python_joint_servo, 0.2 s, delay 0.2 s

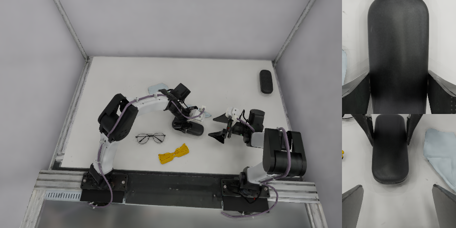R joints -5 86 19 28 -75 -36, 259 -174 79, 31 93 -17, 95 -32 -2, 81. L joints -43 122 85 -32 35 55, 282 -55 31, -19 -60 -78, -96 28 2, 63. Camera -182 -12 960, 49 4 -87, 5 -100 -2
right.servo_j([-0.094, 1.495, 0.329, 0.497, -1.307, -0.626])
right.gripper.move(0.081)
left.servo_j([-0.755, 2.124, 1.490, -0.560, 0.613, 0.962])
left.gripper.move(0.063)

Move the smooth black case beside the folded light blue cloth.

right.gripper.move(0.082)
left.gripper.move(0.082)
